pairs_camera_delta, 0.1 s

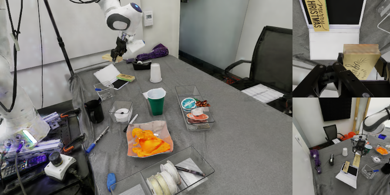R -185 -243 1053, -40 55 73, -54 50 -67, 51. Camera 588, -8 -82 -56

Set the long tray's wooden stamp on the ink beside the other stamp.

position x=+7 y=+44 z=+32 rotation rx=+0.2 ry=+0.9 rz=-0.5 grip=-40
